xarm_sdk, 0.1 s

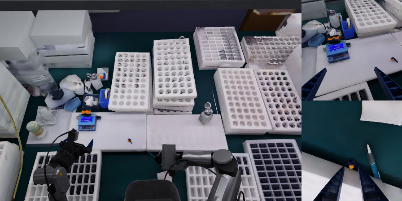R 393 -123 27, 30 0 -95, -38 92 -12, 30. L 437 317 218, 80 -21 -57, -26 -97 0, 101. Camera 46 -15 1302, 49 -3 -87, -3 -100 2
right.set_servo_cartesian([393.1, -122.5, 27.0, -172.7, 15.9, -155.3])
right.set_gripper_position(250)
left.set_servo_cartesian([437.0, 317.5, 218.2, 180.0, -55.5, -15.1])
left.set_gripper_position(850)

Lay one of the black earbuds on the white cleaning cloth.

right.set_servo_cartesian([394.5, -120.8, 24.5, -172.7, 15.9, -155.1])
